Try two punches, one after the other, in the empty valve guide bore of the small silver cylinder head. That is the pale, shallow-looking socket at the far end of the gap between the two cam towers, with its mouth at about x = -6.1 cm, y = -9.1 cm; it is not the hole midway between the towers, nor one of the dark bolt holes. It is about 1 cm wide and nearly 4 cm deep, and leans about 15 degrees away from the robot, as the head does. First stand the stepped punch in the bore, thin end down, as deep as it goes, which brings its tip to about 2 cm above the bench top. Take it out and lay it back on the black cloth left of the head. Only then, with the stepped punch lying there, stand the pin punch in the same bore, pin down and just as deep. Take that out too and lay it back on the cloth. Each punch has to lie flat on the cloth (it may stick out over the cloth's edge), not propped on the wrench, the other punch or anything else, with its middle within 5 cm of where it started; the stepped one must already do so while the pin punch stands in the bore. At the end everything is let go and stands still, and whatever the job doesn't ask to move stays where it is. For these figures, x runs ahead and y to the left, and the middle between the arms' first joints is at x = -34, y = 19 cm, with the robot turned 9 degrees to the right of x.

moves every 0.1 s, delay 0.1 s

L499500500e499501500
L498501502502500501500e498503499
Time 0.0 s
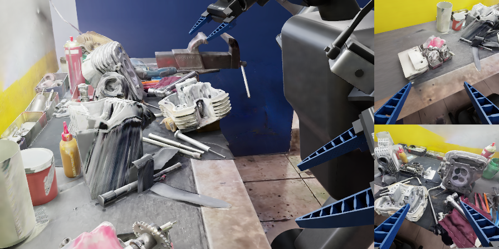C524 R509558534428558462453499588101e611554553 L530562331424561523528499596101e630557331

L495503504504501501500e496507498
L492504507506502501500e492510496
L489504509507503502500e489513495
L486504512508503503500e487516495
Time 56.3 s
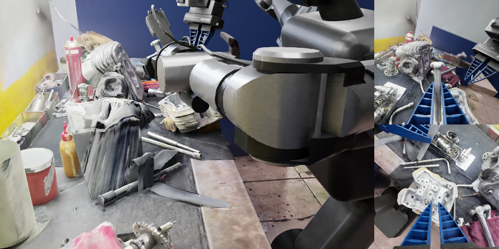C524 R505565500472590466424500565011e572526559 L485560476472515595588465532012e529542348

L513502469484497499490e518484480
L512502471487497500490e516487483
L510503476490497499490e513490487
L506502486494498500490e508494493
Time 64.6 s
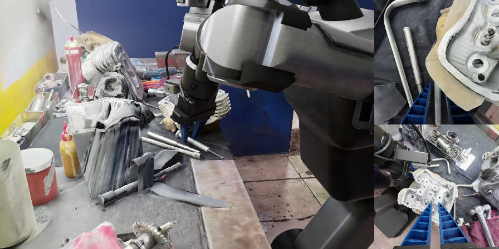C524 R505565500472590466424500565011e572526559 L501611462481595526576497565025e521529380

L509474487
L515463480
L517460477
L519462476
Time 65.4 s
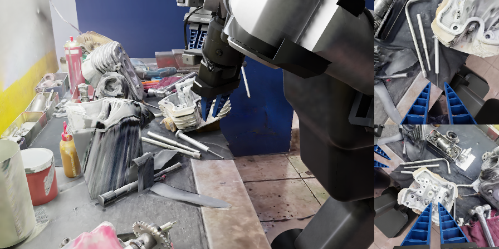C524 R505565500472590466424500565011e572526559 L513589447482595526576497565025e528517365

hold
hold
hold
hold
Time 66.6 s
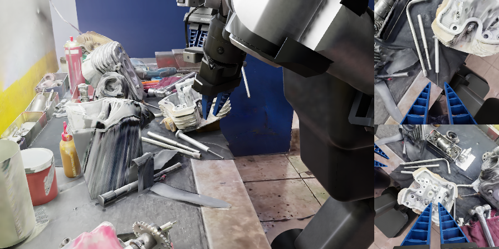C524 R505565500472590466424500565011e572526559 L513588447481595526576497565025e529516364

done
